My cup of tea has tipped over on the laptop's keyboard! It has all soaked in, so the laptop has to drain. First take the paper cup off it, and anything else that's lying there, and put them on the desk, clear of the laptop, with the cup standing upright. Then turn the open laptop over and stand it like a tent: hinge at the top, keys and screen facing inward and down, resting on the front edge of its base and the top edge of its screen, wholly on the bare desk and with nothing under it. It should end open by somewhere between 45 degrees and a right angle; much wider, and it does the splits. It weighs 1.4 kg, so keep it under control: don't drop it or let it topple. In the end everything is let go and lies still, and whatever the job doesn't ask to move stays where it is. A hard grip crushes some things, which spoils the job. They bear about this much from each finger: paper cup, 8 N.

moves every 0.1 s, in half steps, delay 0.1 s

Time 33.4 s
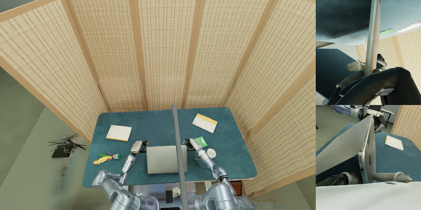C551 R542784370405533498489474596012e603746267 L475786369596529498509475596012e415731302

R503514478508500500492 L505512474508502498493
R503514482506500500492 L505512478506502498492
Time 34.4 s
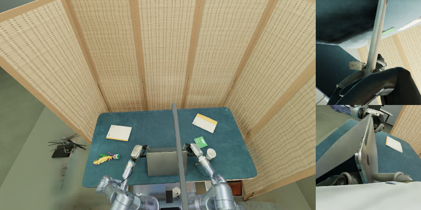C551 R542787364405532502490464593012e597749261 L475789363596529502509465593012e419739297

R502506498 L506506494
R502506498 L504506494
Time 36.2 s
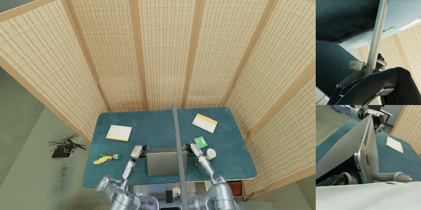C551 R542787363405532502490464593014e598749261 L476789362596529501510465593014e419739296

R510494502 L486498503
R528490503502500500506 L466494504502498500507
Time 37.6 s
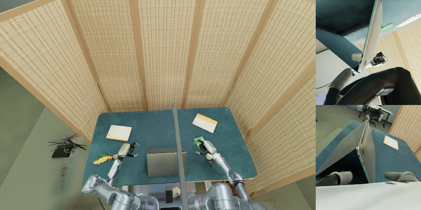C551 R565775364406534502489466593053e613736261 L454777361596529499511467594055e406725295

R498486502 L492488508
R498486502 L492488508
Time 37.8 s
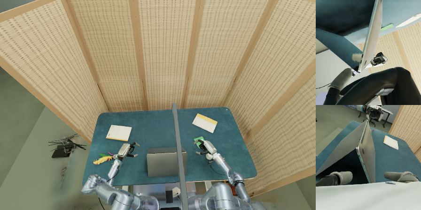C551 R565775364406534502489466593053e613736261 L454777361596530499511467594055e406725295

R498488502 L492488508
R498492500 L492490508
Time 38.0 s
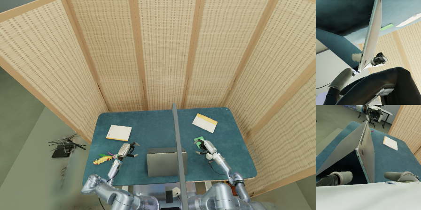C551 R565774364406533502490465593053e613736261 L454777361596529500511467594055e406725295

R498496500 L496494506
L498496502
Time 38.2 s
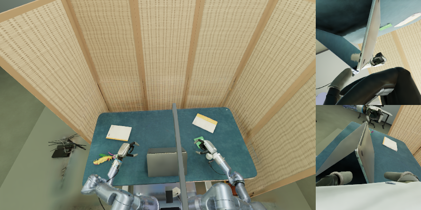C551 R565774364406533502490465593053e613736261 L453776361596529500510466593055e406725295

hold
hold
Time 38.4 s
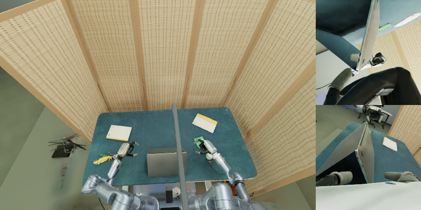C551 R565774364406533502490465593053e613736261 L453776362596529501510465593055e406725295

hold
hold
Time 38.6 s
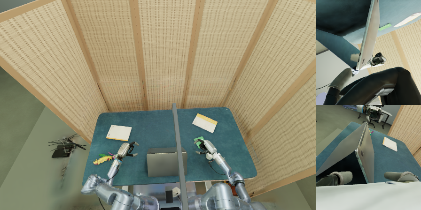C551 R565774364406533502490465593053e613736261 L453776362596529501510465593055e406724295

hold
hold
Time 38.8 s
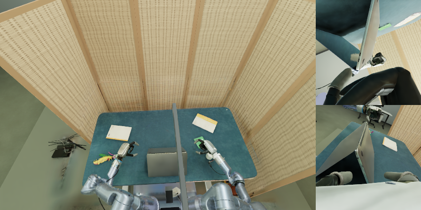C551 R565774364406533502490465593053e613736261 L453776362596529501510465593055e406724295

hold
hold
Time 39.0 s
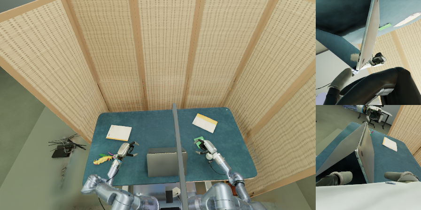C551 R565774364406533502490465593053e613736261 L453776362596529501510465593055e406724295

hold
hold
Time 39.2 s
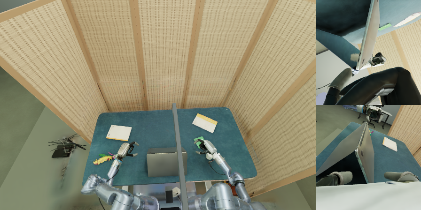C551 R565774364406533502490465593053e613736261 L453776362596529501510465593055e406724295

hold
hold
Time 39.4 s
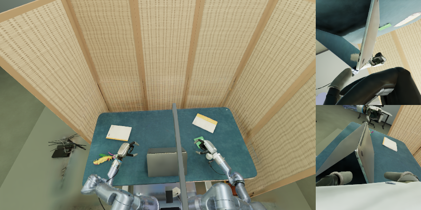C551 R565774364406533502490465593053e613736261 L453776362596529501510465593055e406724295

hold
hold
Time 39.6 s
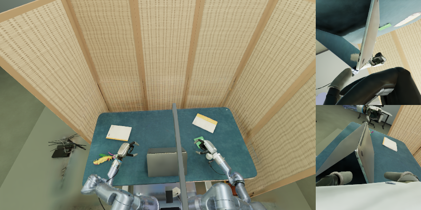C551 R565774364406533502490465593053e613736261 L453776362596529501510465593055e406724295

done
